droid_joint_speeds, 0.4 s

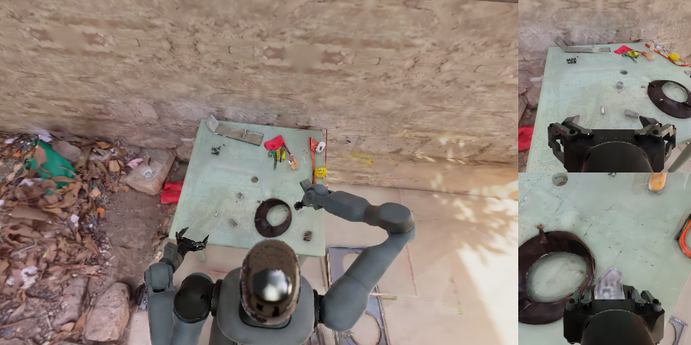R joints 35 52 -97 91 117 -37 20, 528 -153 68, 22 13 -97, 52 -85 0, 46. L joints 108 -81 -73 -136 -15 34 45, 303 321 182, 79 -24 -56, -27 -96 3, 103. Camera -87 25 1430, 51 4 -86, 10 -99 2

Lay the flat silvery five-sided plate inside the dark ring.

[0.14, 0.32, -0.24, -0.01, -0.16, 0.12, -0.30, 0.99, 0.00, 0.00, 0.00, 0.00, 0.00, 0.00, 0.00, 0.00]
